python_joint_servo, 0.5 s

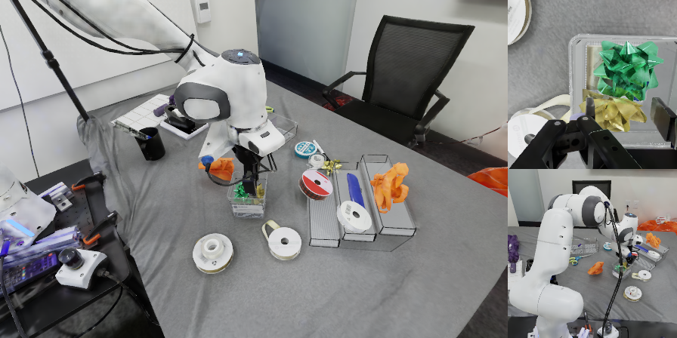R joints -13 34 -19 -108 16 140 0, 544 -319 96, -1 1 -100, 67 74 0, 57. Camera 301 -730 599, 38 63 -68, 81 -58 -8
arm.servo_j([-0.222, 0.601, -0.327, -1.886, 0.288, 2.440, -0.005])
arm.gripper.move(0.057)

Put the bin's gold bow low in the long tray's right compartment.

arm.servo_j([-0.236, 0.630, -0.313, -1.853, 0.295, 2.450, -0.009])
